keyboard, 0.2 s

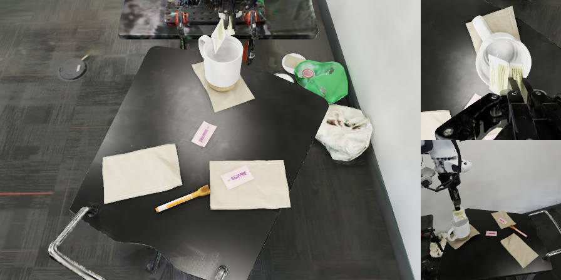R 34 367 451, 0 100 0, 99 0 12, 9. Camera 557, -1 89 46, 100 1 0

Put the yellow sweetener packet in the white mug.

> a3 f33 w1 x9
